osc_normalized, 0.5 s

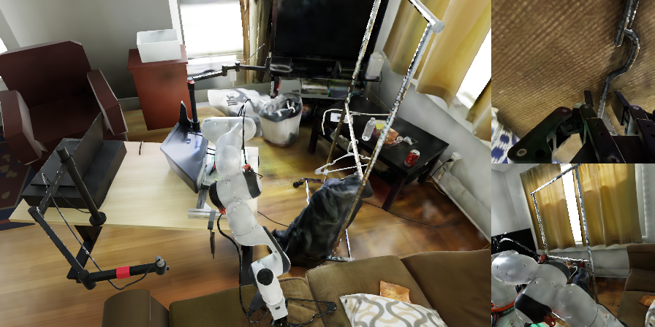R 284 -618 58, 28 -16 -95, 45 89 -2, 25. Camera 138 -1131 1560, -4 72 -70, 100 5 0

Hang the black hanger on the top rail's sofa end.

[0.015, -0.002, -0.003, -0.001, -0.009, -0.003, 1.00]
